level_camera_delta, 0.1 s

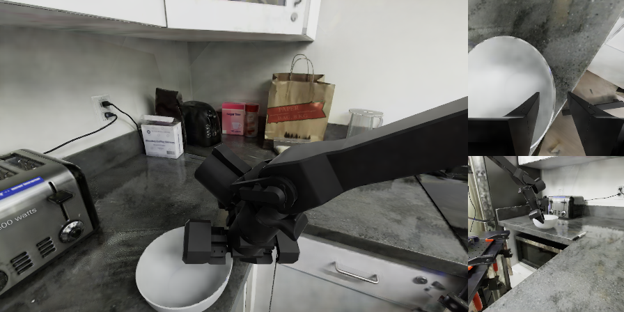R -1 342 281, -25 90 36, 97 20 17, 37. Camera 407, 0 43 90, 100 -1 0

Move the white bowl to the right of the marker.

R497508504500500500487
